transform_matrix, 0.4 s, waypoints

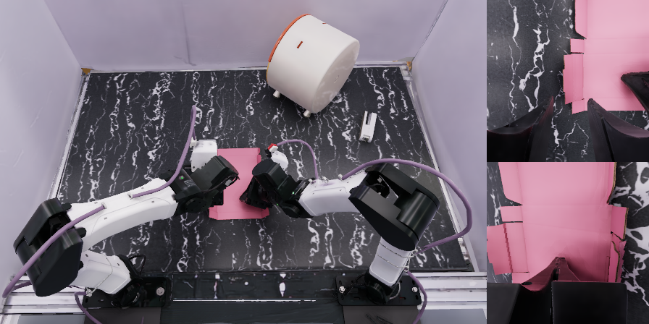R 256 18 19, 54 47 -70, 0 -83 -56, 0. L 233 119 95, 66 2 -75, 1 -100 -2, 41. Camera -183 21 946, 51 0 -86, -1 -100 0
right matrix: 0.840 -0.002 0.542 0.256 -0.306 -0.826 0.472 0.018 0.447 -0.563 -0.695 0.019; gripper: 0.000
left matrix: 0.752 0.007 0.659 0.233 -0.007 -1.000 0.019 0.119 0.659 -0.019 -0.752 0.095; gripper: 0.041

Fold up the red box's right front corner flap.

right matrix: 0.849 -0.003 0.528 0.252 -0.285 -0.845 0.454 0.013 0.445 -0.535 -0.718 0.011
left matrix: 0.739 0.008 0.674 0.221 0.071 -0.995 -0.067 0.120 0.670 0.097 -0.736 0.090; gripper: 0.040
